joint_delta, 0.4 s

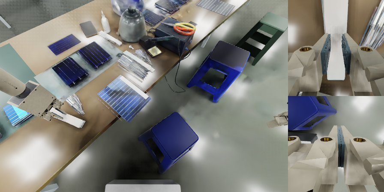R joints 82 68 82 94 -14 35 -13, 504 -465 100, 0 0 -100, 5 -100 0, 0. L joints -68 62 37 -109 -108 62 -136, 554 341 48, 0 0 -100, 93 -37 0, 14. Base. Head 0 62. Camera 382 0 541, 47 0 -88, 0 -100 1

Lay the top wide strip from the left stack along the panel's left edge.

L504500503499506496499498
